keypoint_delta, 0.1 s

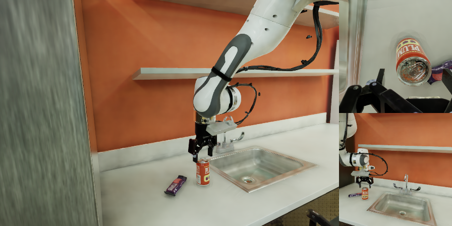R 127 299 706, -4 99 9, -80 2 -60, 84. Camera 519, -1 13 99, 100 5 0

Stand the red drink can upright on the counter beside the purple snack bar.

R503470492497501491503498497
